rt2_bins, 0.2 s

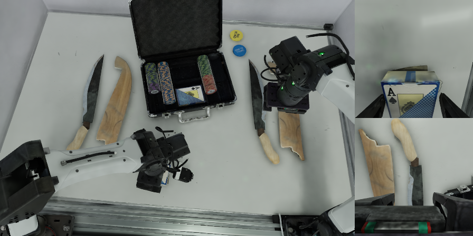R 316 -270 158, 7 -1 -100, 10 100 0, 59. L 159 71 31, 0 -1 -100, -97 22 0, 79. Camera -5 7 851, 38 0 -92, 1 -100 0

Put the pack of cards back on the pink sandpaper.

0 128 128 128 128 128 128 95 129 137 159 128 128 128 41
